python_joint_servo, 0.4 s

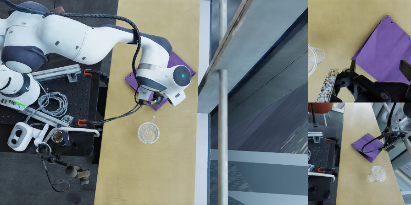R joints 9 37 -12 -88 15 107 -6, 626 24 173, -28 14 -95, 6 99 13, 88. Camera 650 -336 1317, -2 26 -97, 100 8 0
arm.servo_j([0.149, 0.638, -0.202, -1.544, 0.254, 1.873, -0.106])
arm.gripper.move(0.088)

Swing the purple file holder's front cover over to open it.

arm.servo_j([0.098, 0.889, -0.197, -1.273, 0.276, 1.805, -0.059])
